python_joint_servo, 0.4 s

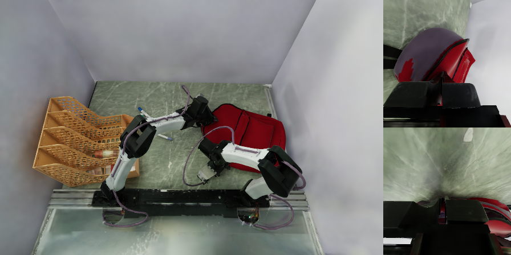R joints 47 82 38 -46 7 -87, 174 -203 19, 8 -11 -99, 72 69 -2, 8. L joints -48 130 96 0 4 -68, 393 -177 97, 51 -66 -55, 7 -61 79, 0. Camera -185 -18 960, 52 -2 -85, 0 -100 3
right.servo_j([0.814, 1.438, 0.659, -0.811, 0.129, -1.524])
right.gripper.move(0.008)
left.servo_j([-0.838, 2.272, 1.682, -0.002, 0.073, -1.183])
left.gripper.move(0.000)

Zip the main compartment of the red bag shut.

right.servo_j([0.836, 1.499, 0.795, -0.782, 0.075, -1.300])
right.gripper.move(0.000)
left.servo_j([-0.835, 2.286, 1.663, -0.054, 0.065, -1.168])
